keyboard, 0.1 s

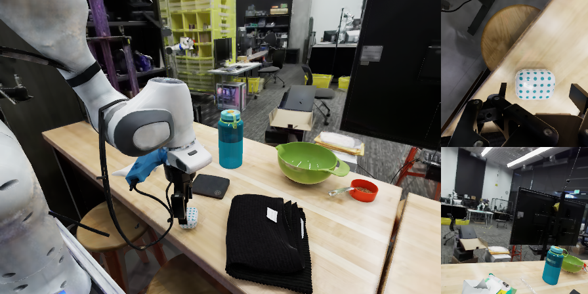R -100 437 475, 1 100 2, 3 -2 100, 89. Camera 478, -1 46 89, 100 2 0

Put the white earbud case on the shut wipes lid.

> f2 x1
